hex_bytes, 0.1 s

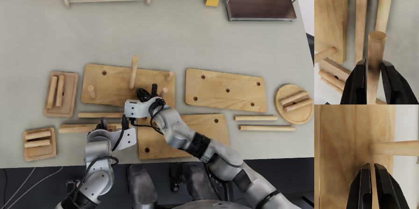R 52 679 231, -43 60 67, 0 -75 67, 4. L -55 645 97, -6 88 47, 14 47 -87, 14. Camera 704, 15 95 26, 99 -16 0

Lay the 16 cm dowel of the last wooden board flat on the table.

800800800800800800F1180A83E8057F97DC845FFF
